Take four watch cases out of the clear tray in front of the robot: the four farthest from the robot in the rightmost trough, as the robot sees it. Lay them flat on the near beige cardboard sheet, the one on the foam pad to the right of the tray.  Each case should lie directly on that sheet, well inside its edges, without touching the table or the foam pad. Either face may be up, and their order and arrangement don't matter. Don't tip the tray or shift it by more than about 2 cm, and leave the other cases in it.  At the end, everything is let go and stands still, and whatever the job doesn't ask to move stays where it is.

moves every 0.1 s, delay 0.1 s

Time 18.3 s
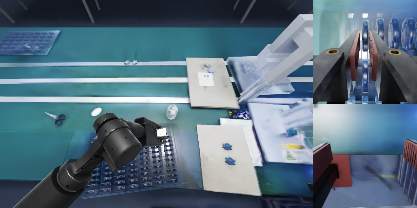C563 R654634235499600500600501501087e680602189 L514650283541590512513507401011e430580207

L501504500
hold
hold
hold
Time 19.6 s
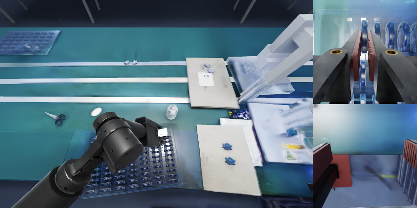C563 R654634235499600500600501501087e680602189 L515647282540591512513507401008e431579208

L552474493520509502500
L563488489525513503500
L566496489527513503500
L565505488527513503500
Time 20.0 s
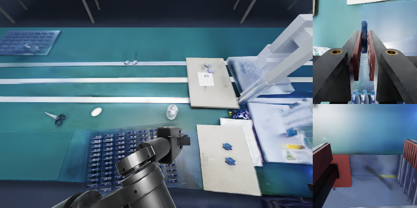C563 R654634235499600500600501501087e680602189 L535634280541585534501536407008e435581207

L565509488527514503500
L563517488526513503500
L563522487525513503500e529529479
L550528489519510502500e526527479
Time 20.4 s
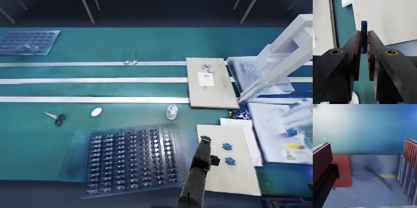C563 R654634235499600500600501501087e680602189 L562638277546569556483569430008e444589202

L537531490513506501500
L521526494506503501500
L510521496
L504511498
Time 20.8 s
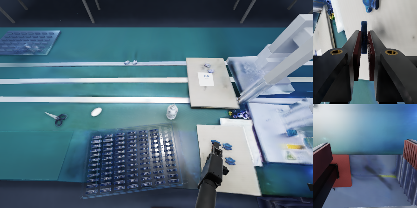C563 R654634235499600500600501501087e680602189 L575650274549560563476579443008e451597196

L501503499
hold
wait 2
L500500499500500500506
L500499499500500500506
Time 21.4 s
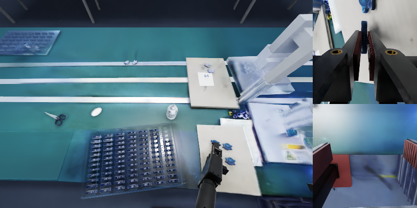C563 R654634235499600500600501501087e680602189 L575651274549560563476579443008e452598195

L496498494500500500505
L492498489
L481490488497499500500
L472481489494497499500
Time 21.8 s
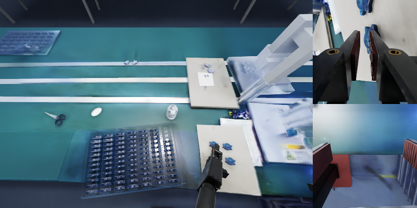C563 R654634235499600500600501501087e680602189 L573650271549561562476578442011e449598196

L458476497485493498500
L447477503478490498500
L443478509474488497500
L444482510474488497500
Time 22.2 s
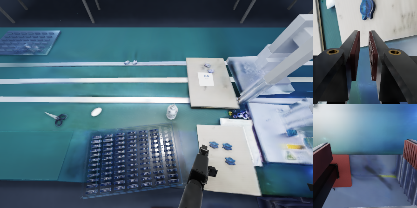C563 R654634235499600500600501501087e680602189 L557644269545572553484565426011e440594199

L444486512474487497500
L443489512473487497500
L441495512474488497500
L440500512475488497500
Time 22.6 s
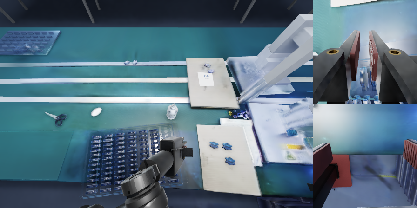C563 R654634235499600500600501501087e680602189 L534639272540587529501532405011e433585205

L453511510484491498500
L467520508492495499500
L486522504497498499500
L498519503
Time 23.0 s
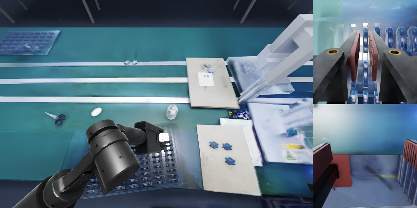C563 R654634235499600500600501501087e680602189 L514643277541591513513508401011e428581207

L502510500
L501503499
hold
hold
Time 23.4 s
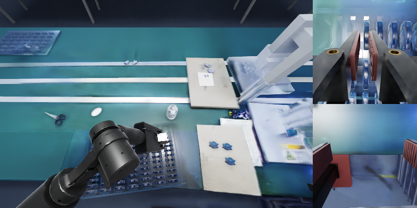C563 R654634235499600500600501501087e680602189 L514647277541590512514507401011e428583206

hold
L500503499
L501507498
L502509499
L502509500
L502509500
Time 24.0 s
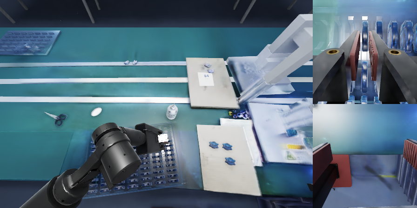C563 R654634235499600500600501501087e680602189 L515649277541590512514507401011e428584205

L502510500
L501506500
hold
hold
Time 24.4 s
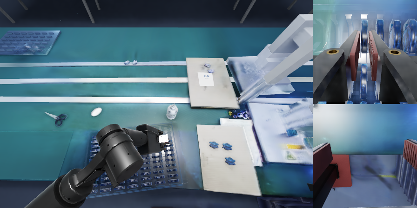C563 R654634235499600500600501501087e680602189 L516652277541590512514507401011e429585205

hold
L500500500500501500496
hold
hold
L500499500
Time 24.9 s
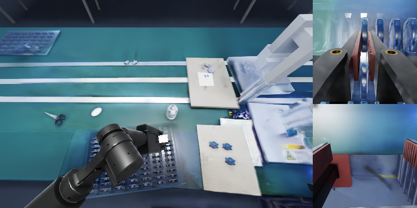C563 R654634235499600500600501501087e680602189 L516652277541590512513507401008e429585205

L500492500
L500485499
L504472497
L507462496502501501500
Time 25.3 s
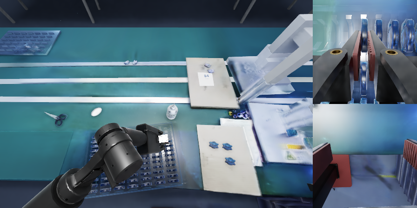C563 R654634235499600500600501501087e680602189 L516649276541591512513507401008e429584205

L530466490512505501500
L550474484520509502500
L561488477525513503500
L563497477527514503500
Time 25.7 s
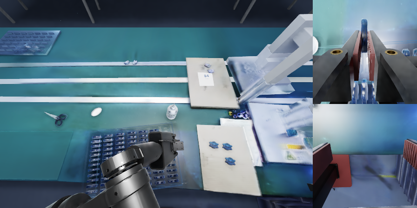C563 R654634235499600500600501501087e680602189 L530635273540588527506527404007e431583206

L563506475527514503500
L562509477527514503500
L560517477526513503500
L559523477526512503500e528529478
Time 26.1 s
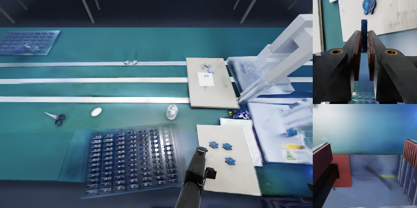C563 R654634235499600500600501501087e680602189 L552636266543576549489558420007e438590202

L548529480519510503500e525526478
L536532483512507502500
L520526492506503501500
L508521495
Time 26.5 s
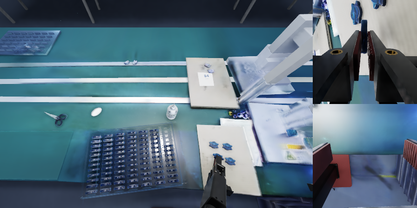C563 R654634235499600500600501501087e680602189 L573647258549560563478578442008e448600194

L502511499
L500504500
hold
hold
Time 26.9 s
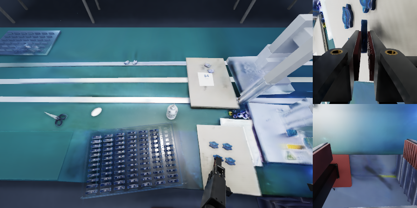C563 R654634235499600500600501501087e680602189 L574651258549560563477579443008e449602192

L500500500500500500506
L500500500500500500506
L496498495500500500505
L492497490
L486490482
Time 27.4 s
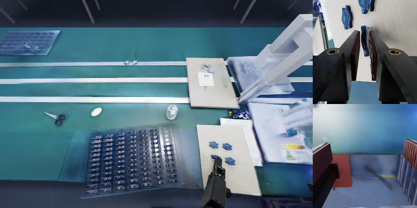C563 R654634235499600500600501501087e680602189 L574651256550560563477579443011e448602192

L482483478
L483470479500500500532
L486460483500500500532
L490463488500500500522
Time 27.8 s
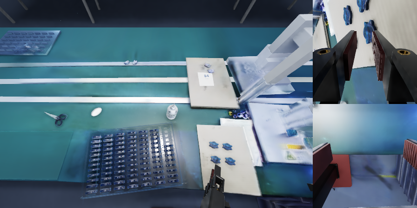C563 R654634235499600500600501501087e680602189 L567643247549561563477578442029e443603192

L494469492500500500505
L497484496
L500494499
hold
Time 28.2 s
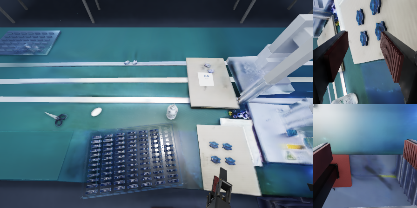C563 R654634235499600500600501501087e680602189 L565632245549560563477578442042e443601194

hold
hold
hold
hold
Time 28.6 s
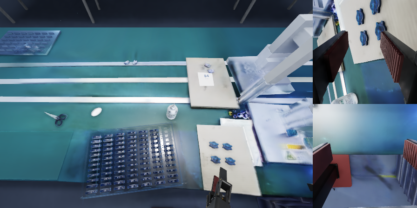C563 R654634235499600500600501501087e680602189 L565632245549560563477578442042e443600194

hold
hold
hold
hold
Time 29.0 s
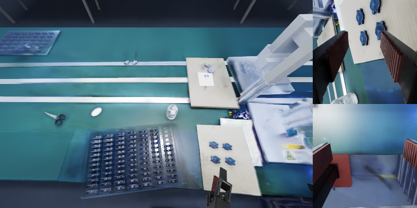C563 R654634235499600500600501501087e680602189 L565632245549560563477578442042e443600194

hold
hold
hold
hold
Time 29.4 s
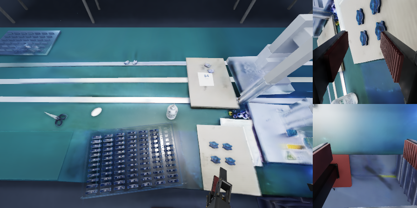C563 R654634235499600500600501501087e680602189 L565632245549560563477578442042e443600194

done
